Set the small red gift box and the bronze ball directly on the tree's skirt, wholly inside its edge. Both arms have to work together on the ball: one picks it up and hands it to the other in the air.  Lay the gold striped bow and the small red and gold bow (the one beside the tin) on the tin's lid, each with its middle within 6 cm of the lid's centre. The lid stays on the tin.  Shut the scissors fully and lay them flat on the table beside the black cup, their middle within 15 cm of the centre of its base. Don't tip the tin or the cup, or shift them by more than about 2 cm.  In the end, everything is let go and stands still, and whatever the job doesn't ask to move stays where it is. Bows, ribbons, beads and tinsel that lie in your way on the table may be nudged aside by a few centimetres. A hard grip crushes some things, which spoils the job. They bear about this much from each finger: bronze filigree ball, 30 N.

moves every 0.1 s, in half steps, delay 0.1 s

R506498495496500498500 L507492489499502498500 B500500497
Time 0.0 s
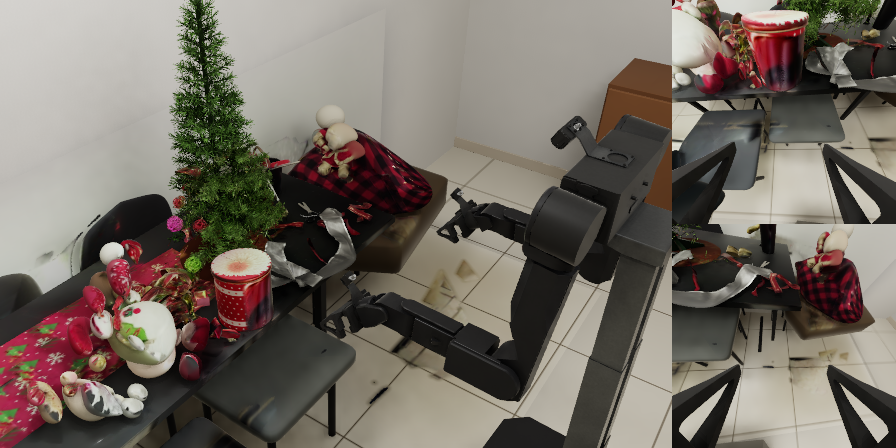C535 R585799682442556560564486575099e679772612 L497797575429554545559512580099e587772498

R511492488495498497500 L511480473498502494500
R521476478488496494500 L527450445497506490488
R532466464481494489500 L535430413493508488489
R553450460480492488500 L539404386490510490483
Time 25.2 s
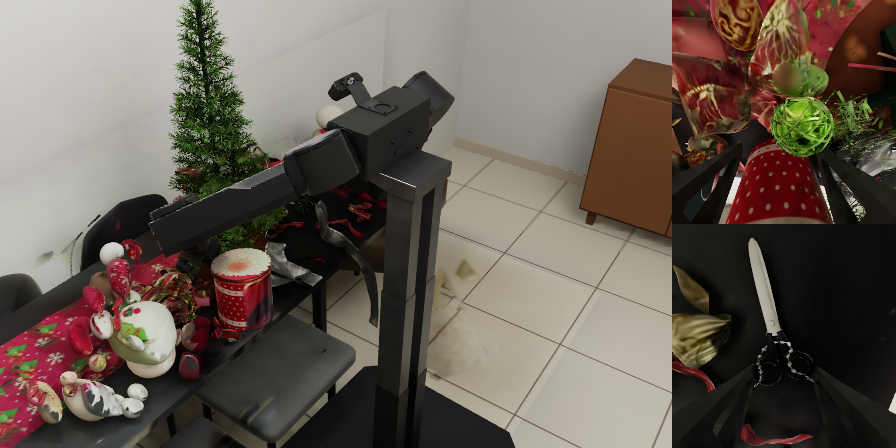C535 R474825746488599508560501580065e542761697 L405807628499600506541495591083e407714567

R503522513 L502546483503494497495
R505514509 L496546480503492497500e515536480
R503502507 L495546478505490496500
R502500509 L492544481506486501500
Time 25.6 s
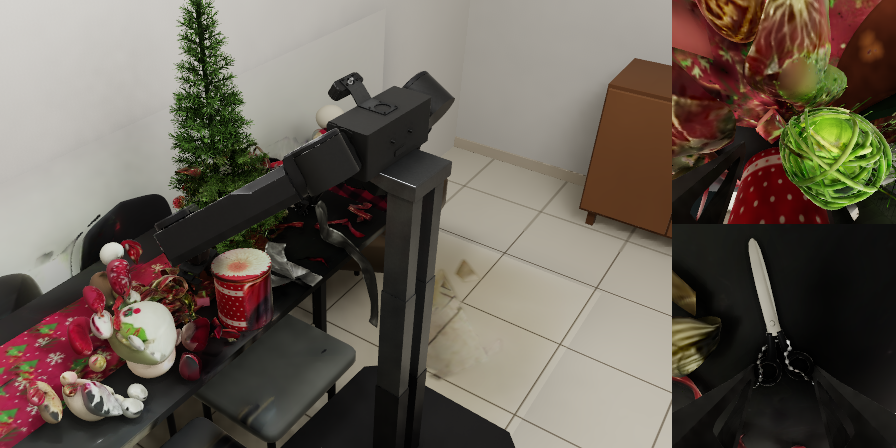C535 R474828747489599506557501582065e541759699 L405815627500599511539490592077e409719565

R502500509 L486542476503484503500
R502500509 L488540476498488501500
R502500509 L490540475496492501500
R503500507 L491536482496494501500
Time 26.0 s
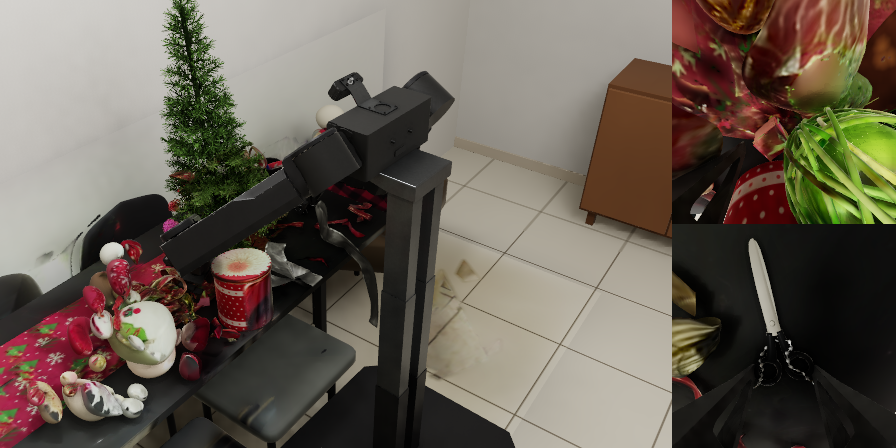C535 R474828747489599506557501582065e541759699 L404821627498599515534486593077e412724563

R504500505 L495532484494496499500
R503500503 L497522487
L498512488
L498506488
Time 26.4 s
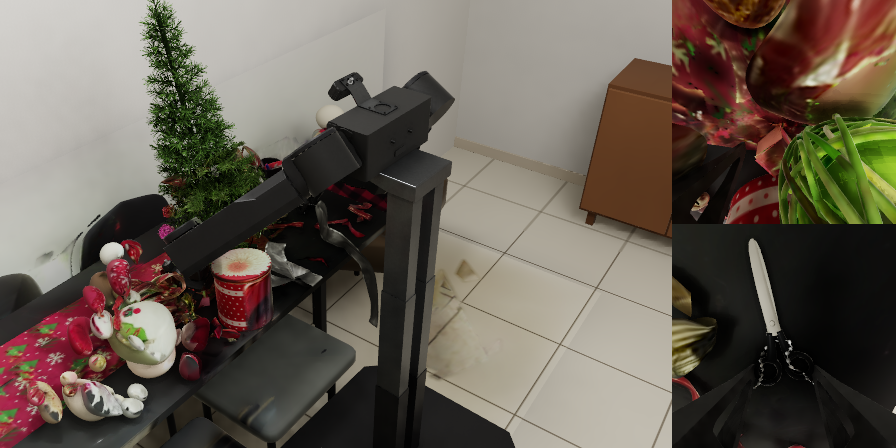C535 R474828748489599506557501582065e541758700 L403825626497599514532488594077e412726565

L498506488
L500504490
L498506488
L500506490
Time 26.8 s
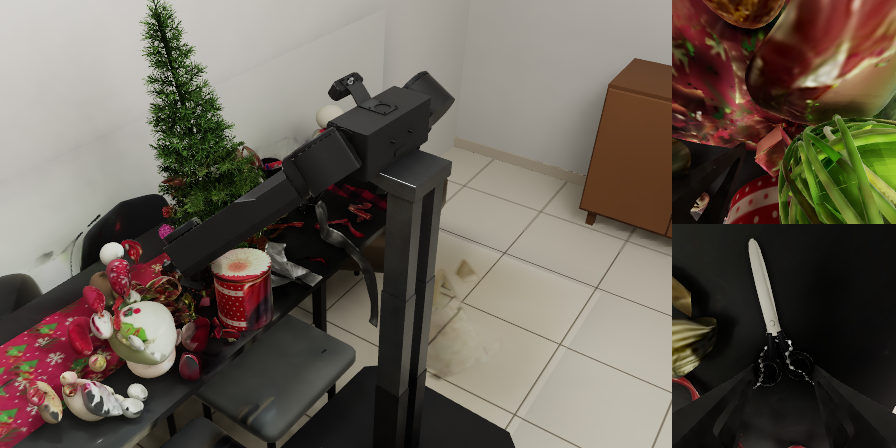C535 R474828748489599506557501582065e541758700 L403825626498599514532487594077e413726565

L498504491
L498504491
L499504493
L500502497
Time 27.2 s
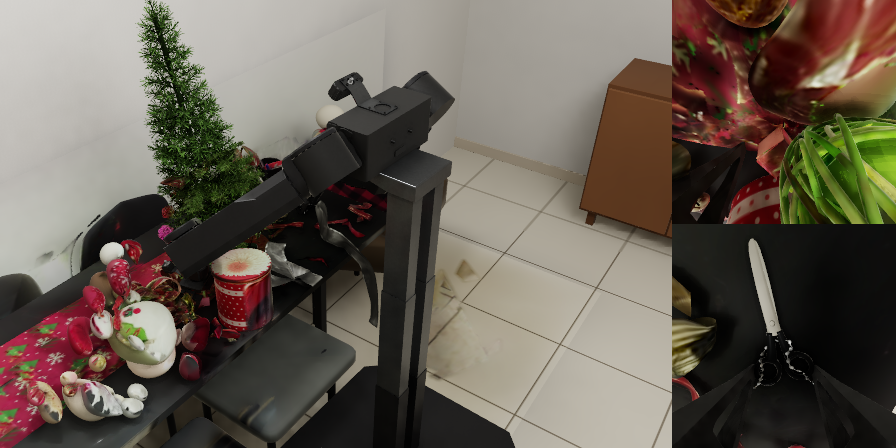C535 R474828748490599507557501582065e541758700 L403826626497599514532488594077e413726565

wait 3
L503500503
L502500506
L503500510500500500495
L503500513500500500495
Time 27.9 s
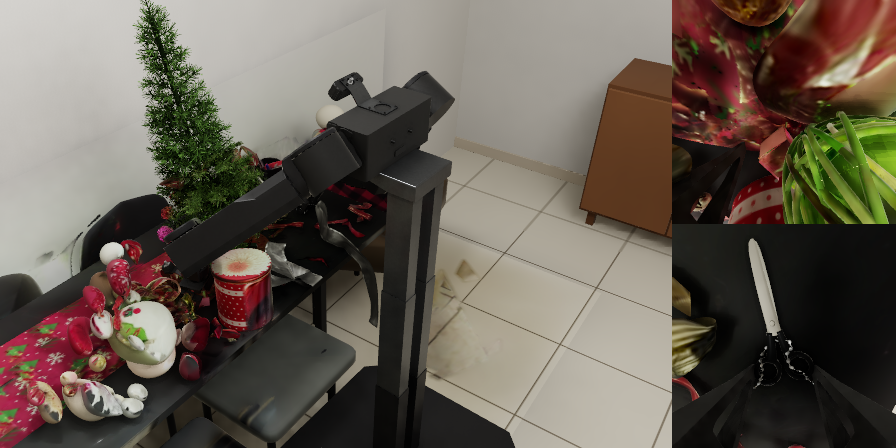C535 R474828748490599507557501582065e541758700 L403826625497599513532489594076e413726565

L505500516502500499490
L505498519503500500490
R500500500500500500514 L506496523503500500490
R498498501500500500514 L509496527503502500490
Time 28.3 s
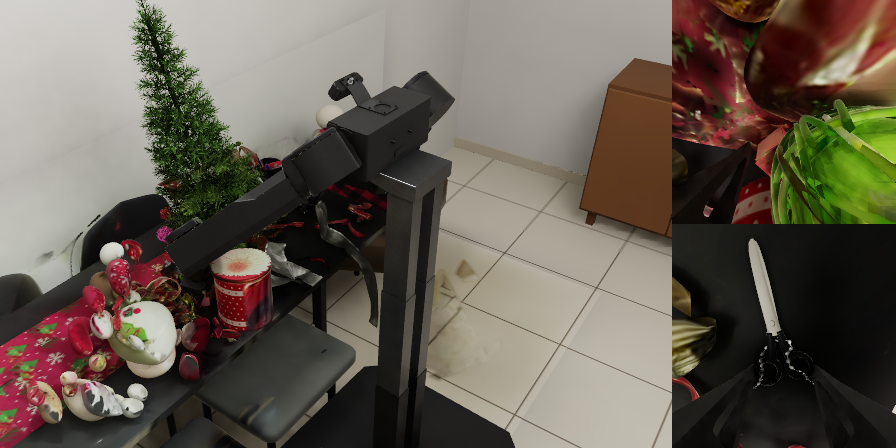C535 R474828748490599507557501582067e541758700 L403826626497599512531490594063e413727566

R500486500500500500509 L507494528504502499490
R502476496 L509494527504502499490
R500458490 L506494523504502499490
R500450484 L506494523504502499490
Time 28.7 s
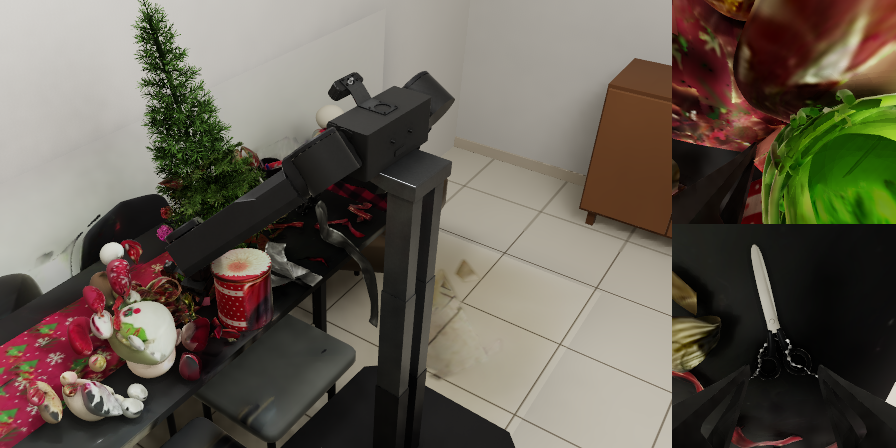C535 R475825748491599506557500582078e541759700 L403827627497599511531490595048e413727567

R506462479 L505494522504502499490
R506468482 L505494522504502499490
R504480489 L505494522504502499495
R503494495 L505494522504502499495
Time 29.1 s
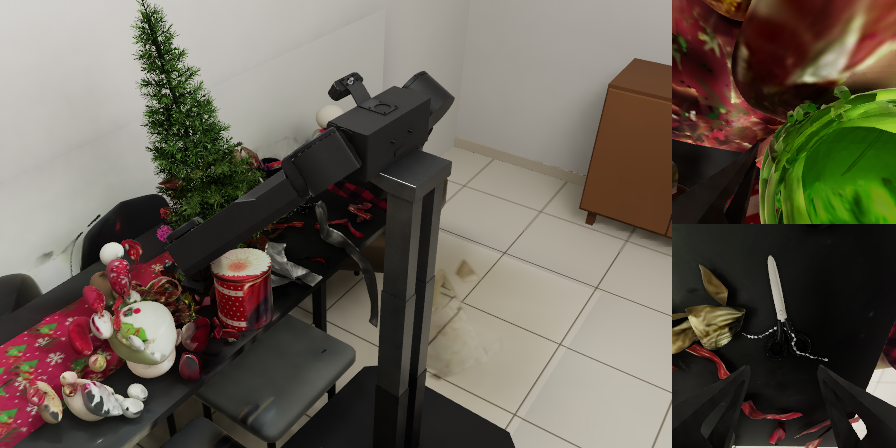C535 R475817746491599507556499583078e544761698 L403827627497599511531490595045e413727567

R508502494 L505492522504502499495
R508504494 L505494522504502499505
R508504494 L505494522
R508504494 L507496518
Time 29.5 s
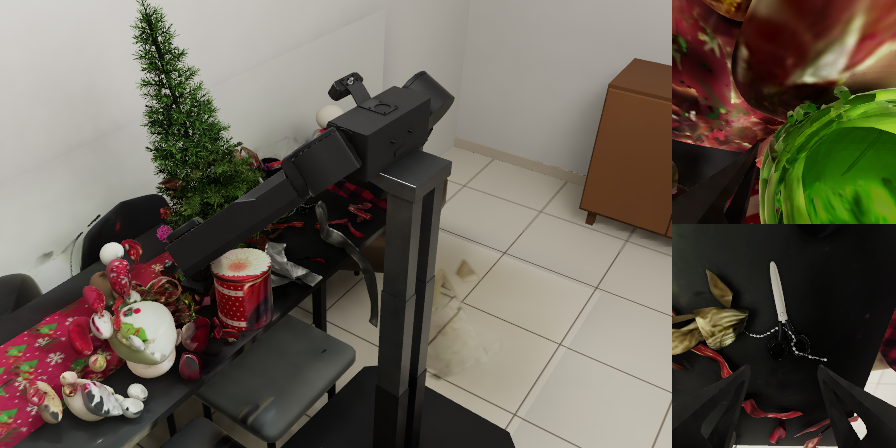C535 R474817746490599508556499583078e544761697 L403827627497599511531490595045e413727567

R506504495 L507494518
R502502496 L507494518
L507494518
L508496517
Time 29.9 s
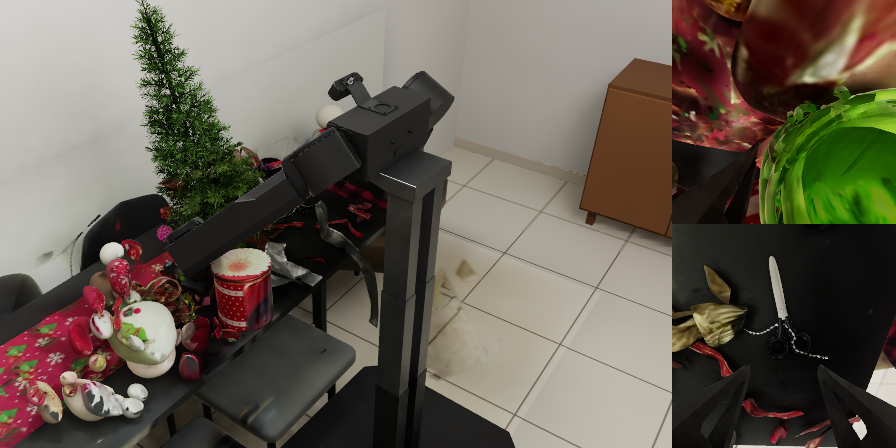C535 R475817745490599507557500582078e545761697 L403827627497599512531490595045e413727567

L507496518
L507496518
L508496517
L508496517
L508496517
L508496517
L508496517
L508496517
L507496515
L507496518
L507496518
L507496515
L508496517
L508496517
L508496517
R503500503500494500500 L507488515
R504500505500486500500 L506480513
R514502514502468499495 L504474512
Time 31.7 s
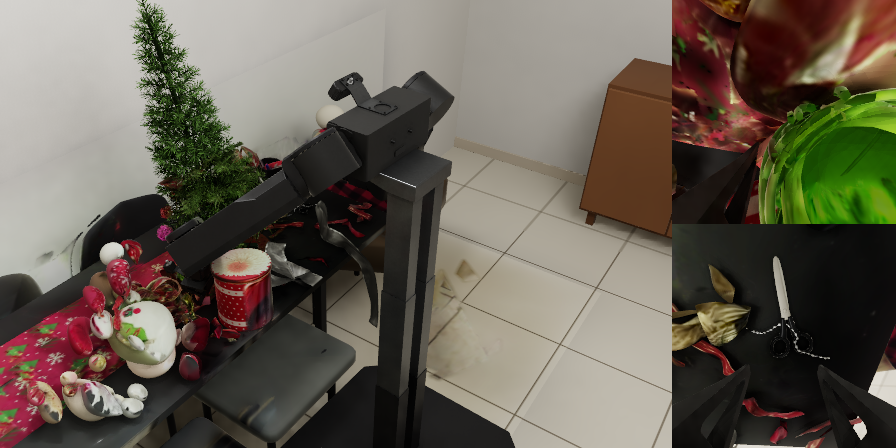C535 R475817744489599506554501584078e546761697 L403827627497599511531490595045e413727567

R524502524502452496495 L503466510
R535504534505442493490 L503462510
R529502536503434495490 L502462506
R526498538502432496490 L498464501
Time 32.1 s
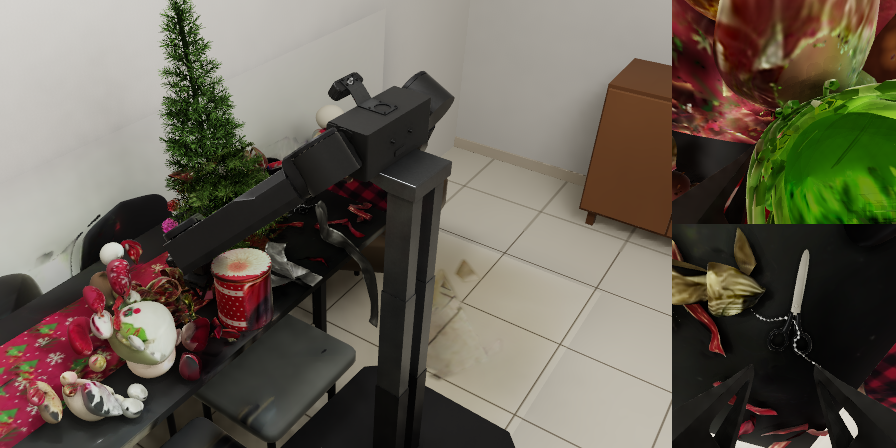C535 R478817746486599501517501598066e550756705 L405822630498599512533489594045e412726567

R530498540502434493490 L495464497
R537502540504434492490 L493464498
R536504535502434493490 L492460506
R536502535502442490490 L492468509e499494486
